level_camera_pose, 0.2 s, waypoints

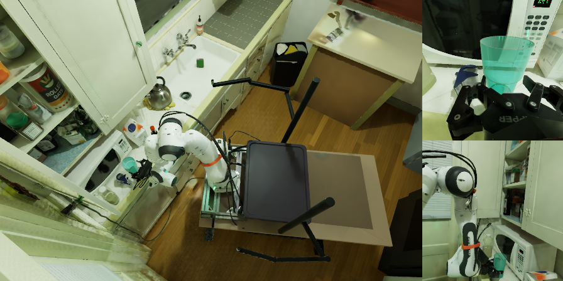R -532 1586 625, -88 26 39, 41 0 91, 88. Camera 1644, 0 89 46, 100 0 0
R367896406412526539541500591088

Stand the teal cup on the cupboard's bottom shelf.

R366898405412526539540500591088
